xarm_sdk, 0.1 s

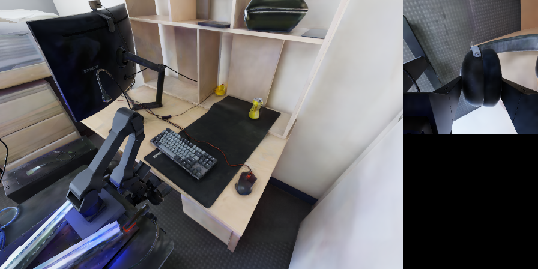R 207 -7 -159, 34 -4 -94, 90 -29 34, 45. Camera -6 -467 618, 63 42 -65, 56 -83 0
arm.set_servo_cartesian([206.7, -7.3, -159.1, 160.3, -3.5, 73.6])
arm.set_gripper_position(446)

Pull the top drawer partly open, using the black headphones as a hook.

arm.set_servo_cartesian([200.3, -2.1, -160.0, 160.5, -4.0, 72.0])
arm.set_gripper_position(19)
